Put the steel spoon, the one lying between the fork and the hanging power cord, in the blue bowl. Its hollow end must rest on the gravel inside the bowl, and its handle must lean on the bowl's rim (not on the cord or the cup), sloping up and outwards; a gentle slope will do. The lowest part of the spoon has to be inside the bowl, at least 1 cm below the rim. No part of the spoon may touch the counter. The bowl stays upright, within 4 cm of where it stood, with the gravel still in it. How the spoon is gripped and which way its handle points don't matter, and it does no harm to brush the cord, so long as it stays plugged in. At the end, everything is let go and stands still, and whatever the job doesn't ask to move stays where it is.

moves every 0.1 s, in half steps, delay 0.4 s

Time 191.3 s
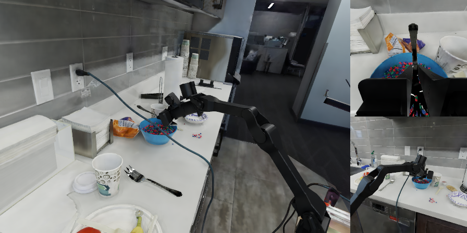C525 R493609467419548535540501592007

R496510504
R496510504
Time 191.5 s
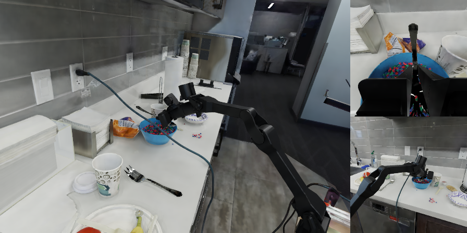C525 R492610468419548535540501592007

R494508504
R494510504
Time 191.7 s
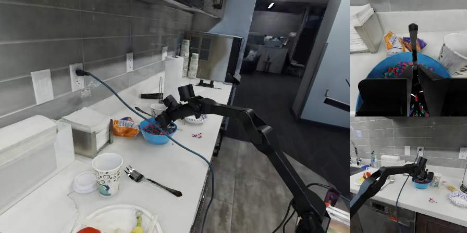C525 R490613469418547534539501592007

R494510502
R494508502
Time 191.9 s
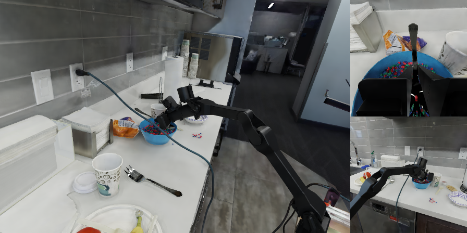C525 R490614469418547534539501592007

R496510504502500502493
R494508502
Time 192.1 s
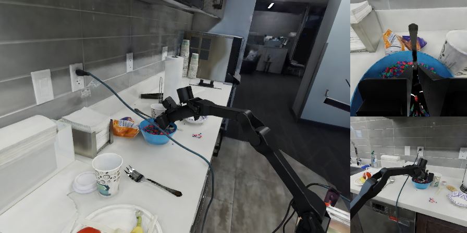C525 R490615469418547534539501592007

R498510504
R498506502
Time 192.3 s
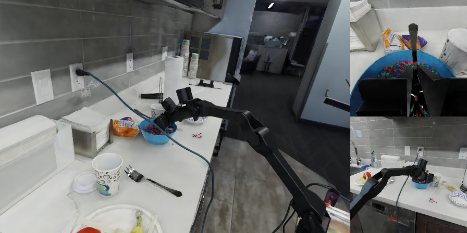C525 R489616469418547534539501592007

R496508502
R498510502
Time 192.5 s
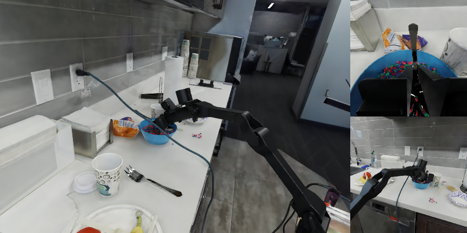C525 R489617470418546534539501592007

R498506502
R498508502
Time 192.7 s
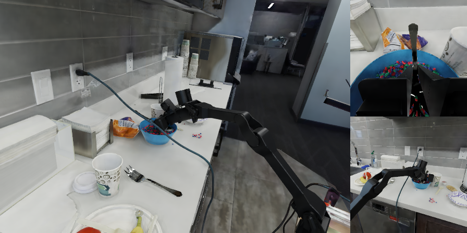C525 R488617470418546534539501592007

R498504502
R496508502
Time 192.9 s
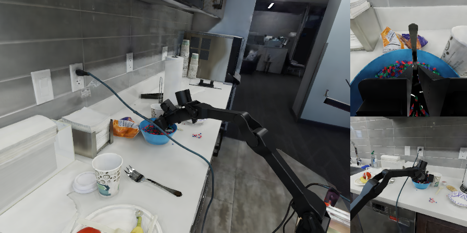C525 R488618470418546534539501592007

R498510500
R500506502
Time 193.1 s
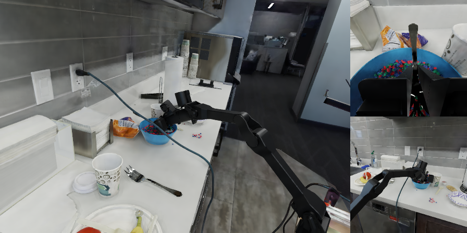C525 R488619470418546534539501592007

hold
hold
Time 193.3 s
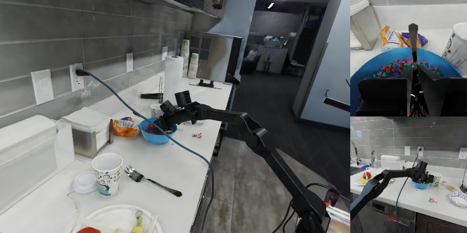C525 R488619470418546534539501592007

hold
R498504500
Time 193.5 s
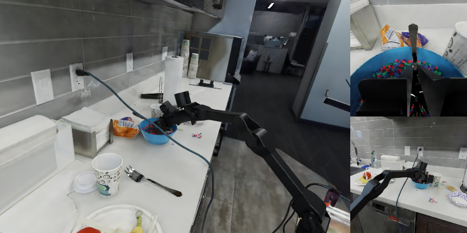C525 R487620470418546534539501592007

hold
hold
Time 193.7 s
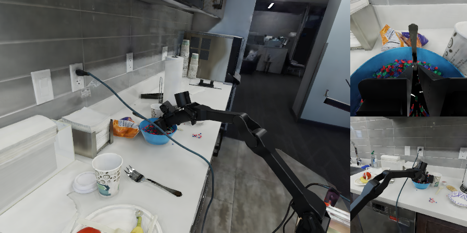C525 R487620470418546534539501592007

R500502500500502500523
R500502500500502500523
R500502498500500500520
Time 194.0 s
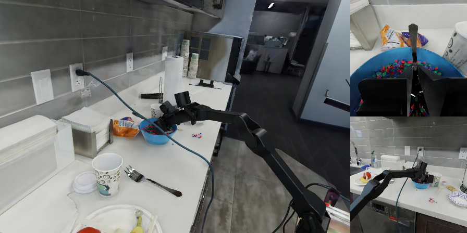C525 R487620470418546534539501592007

hold
hold
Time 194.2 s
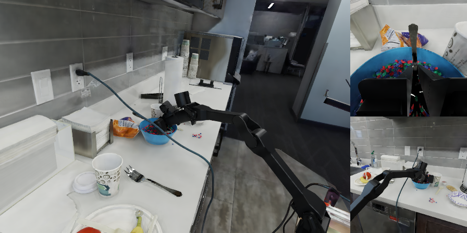C525 R487620470418546534539501592007

hold
hold
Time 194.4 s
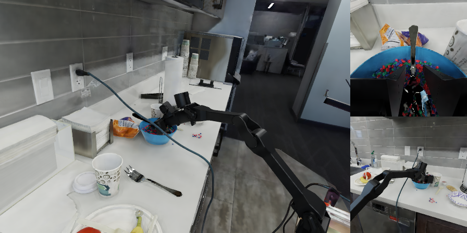C525 R487621470418546534539501592031

hold
R506490498
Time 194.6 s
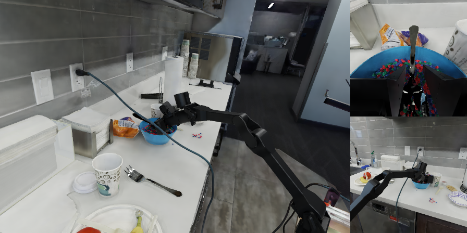C525 R487621470418546534539501592030

R511482493
R516474495
R514478495
R514480495500500498512
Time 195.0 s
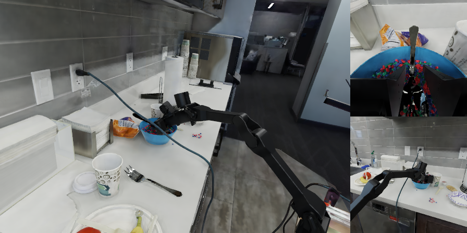C525 R487620470418546534539501592030

R517478493500500498512
R519476493500500500506
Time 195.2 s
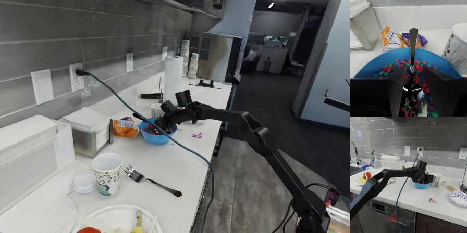C525 R489618470418546535539501592030

R516474495
R517476493
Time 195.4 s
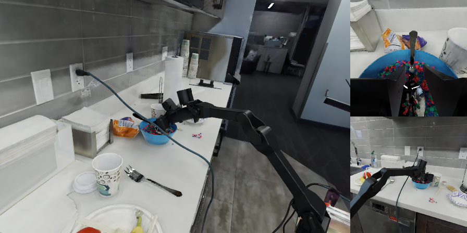C525 R490616469418546535539501592033

R519476493
R512484495
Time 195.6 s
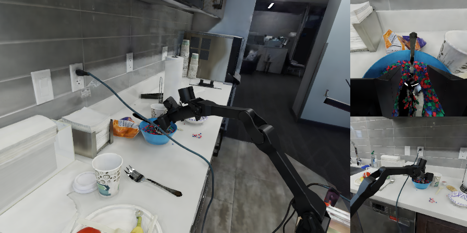C525 R491613468418546535539501592043

R512484495498500500523
R516480495500500500523
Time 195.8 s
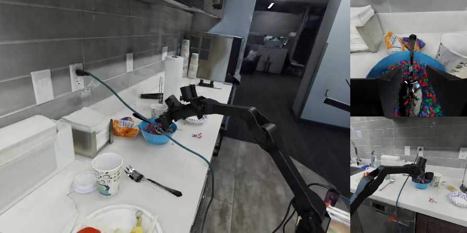C525 R493611468418546535539501592042

R519478493500500500512
R518476495
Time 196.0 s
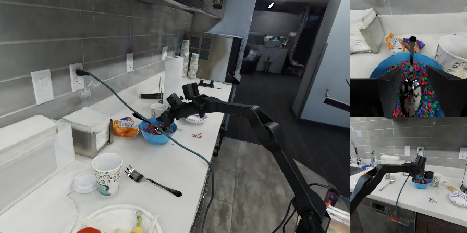C525 R495608467418546535539501592042

R517476493
R517476491
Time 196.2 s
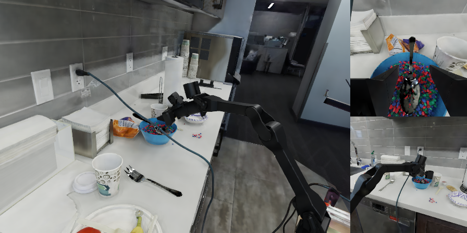C525 R496607467418546534539501592061

R517478493
R519476493500500500509
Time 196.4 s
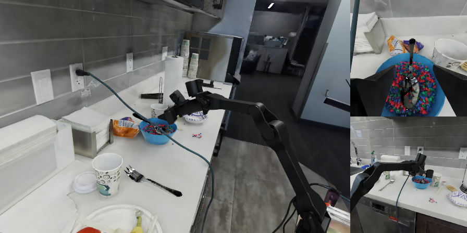C525 R497605466418545535539501592066

R519478493500500498509
R517480491500500498505
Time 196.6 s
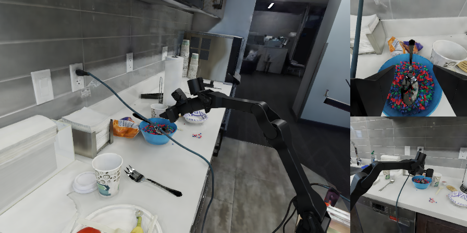C525 R499602466418545535539501592066

R510484497
R504498500
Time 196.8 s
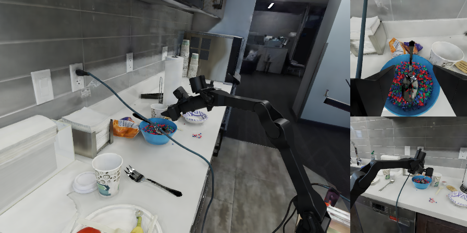C525 R501599465418545535539501592068

hold
hold
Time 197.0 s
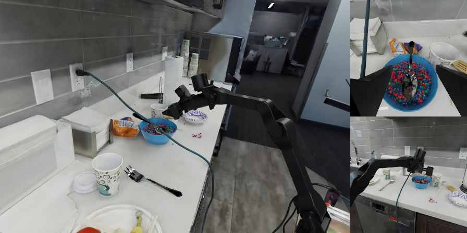C525 R502598464418546535539501592076

hold
hold
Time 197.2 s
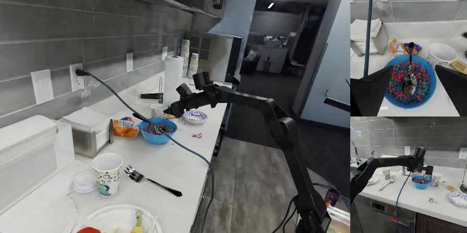C525 R503596464418546535539501592074

hold
hold
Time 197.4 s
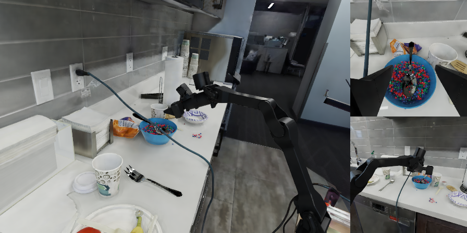C525 R503596464418546535539501592074

hold
hold
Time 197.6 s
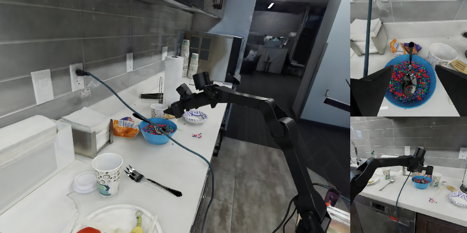C525 R503596464418546535539501592074

hold
hold
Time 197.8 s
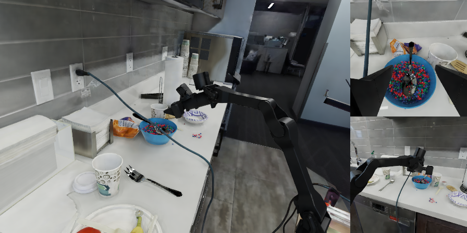C525 R503596464418546535539501592074

hold
hold
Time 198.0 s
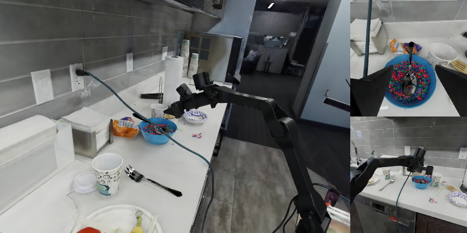C525 R503596464418546535539501592074

hold
hold
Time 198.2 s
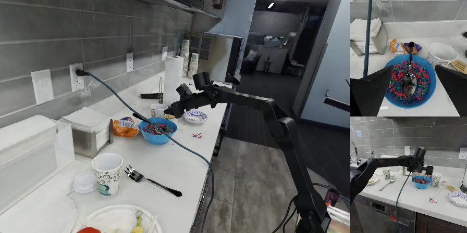C525 R503596464418546535539501592074

hold
hold
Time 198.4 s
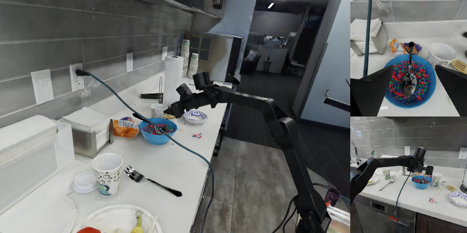C525 R503596464418546535539501592074

done
